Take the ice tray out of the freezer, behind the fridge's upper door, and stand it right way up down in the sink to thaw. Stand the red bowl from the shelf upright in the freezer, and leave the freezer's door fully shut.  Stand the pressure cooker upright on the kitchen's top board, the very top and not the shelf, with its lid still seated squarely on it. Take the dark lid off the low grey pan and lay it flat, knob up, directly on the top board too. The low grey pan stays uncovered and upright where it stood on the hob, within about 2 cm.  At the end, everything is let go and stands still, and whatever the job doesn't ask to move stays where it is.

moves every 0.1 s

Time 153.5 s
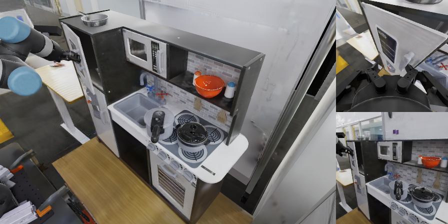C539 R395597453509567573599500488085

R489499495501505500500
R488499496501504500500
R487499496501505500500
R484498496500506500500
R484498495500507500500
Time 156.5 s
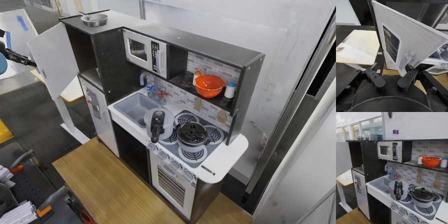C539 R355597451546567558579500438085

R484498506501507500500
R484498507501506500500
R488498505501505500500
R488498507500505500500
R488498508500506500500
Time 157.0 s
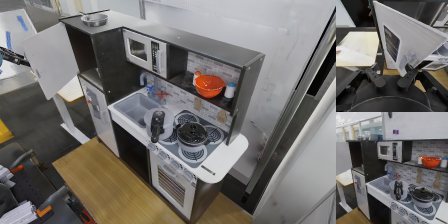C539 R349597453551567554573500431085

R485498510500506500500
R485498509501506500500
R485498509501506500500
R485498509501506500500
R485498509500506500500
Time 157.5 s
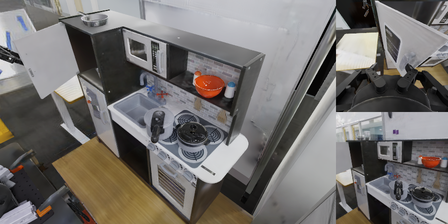C539 R342597456556567549566500425085

R488498508500505500500
R489499509500505500500
R489499510501506500500
R486498512501506500500
R486498512501506500500
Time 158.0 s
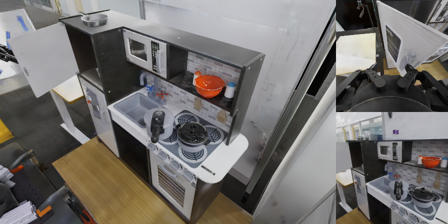C539 R337597459559567544560500420085

R486498512500506500500
R487499512500507500500
R487498512500506500500
R489499510501505500500
R487491502
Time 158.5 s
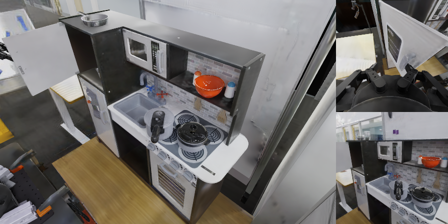C539 R331597464563567538552500415085

R484485495
R476473487
R470467484
R480463471501499500500
R493465462501497500500
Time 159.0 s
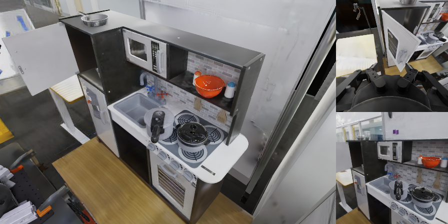C539 R322586456563567538552499415085

R506465453501496500500
R508464453501495500500
R521462462500495500460
R532461473500493500460
R545462489500493500460
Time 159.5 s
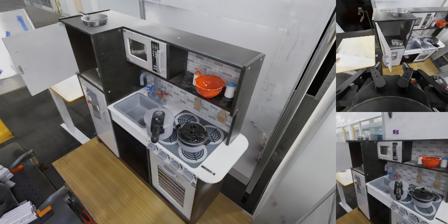C539 R331570439560567544559499420060

R549465497501493500460
R552467503501494500470
R552467503500493500478
R552467503500493500489
R552467503500493500500
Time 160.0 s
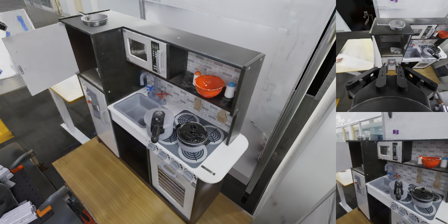C539 R351556439555567549567499426022

R547469503501494500500
R543471503501495500500
R526481502501497500500
R512489501
R501496500
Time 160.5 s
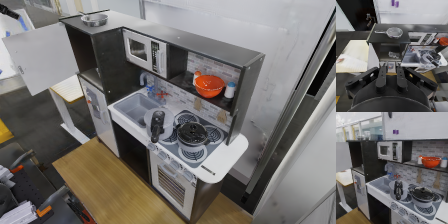C539 R367547440551567553572500431022

R501496500
R500496500
R500497500
R500498500
hold
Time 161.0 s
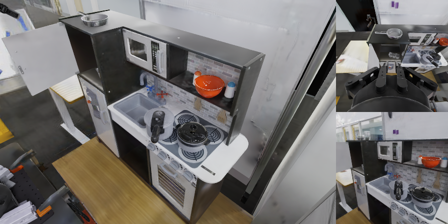C539 R367546440552567553572500431022

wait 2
R503504506
R510516520500501500500
R520535540499502501500
R531557557498503501500
R541576565498504502500
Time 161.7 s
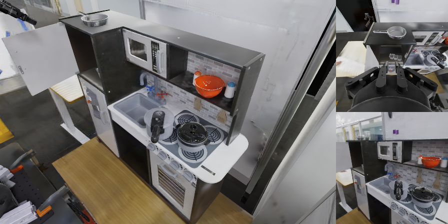C539 R375559455552567552570500429022

R549591565498504501500
R554601558498505502500
R555606547497504502500
R552604534497504502500
R544594522497503501500
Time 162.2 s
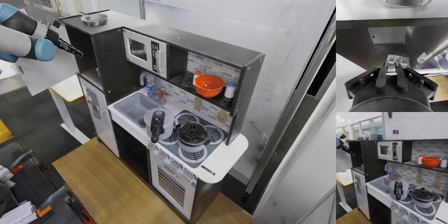C539 R396598477554570548566501425022

R534576512498503501500
R521550505
R509525500
R502510498
R500506498
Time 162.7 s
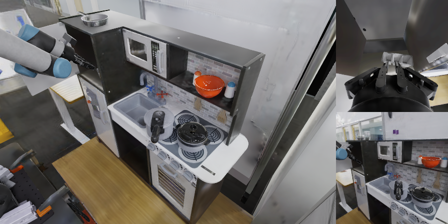C539 R406617481555570545564500423022

R500505498
R500505498
R499504498
R500503499
R500502499
hold
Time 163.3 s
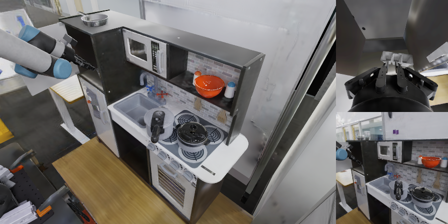C539 R406618481555571545564500423022

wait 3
R504501504
R509501508
R513501511
R514501511
R514501511
